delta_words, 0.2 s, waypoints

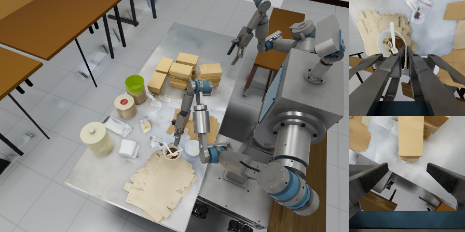R 358 866 1019, -28 96 -3, -10 0 100, 92. L 9 988 483, -18 93 -32, 45 36 82, 3. Camera 1105, 0 83 56, 100 0 0

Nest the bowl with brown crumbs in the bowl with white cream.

R right 0 open 2 L right 49 down 1 away 26 ccw 7 close 3
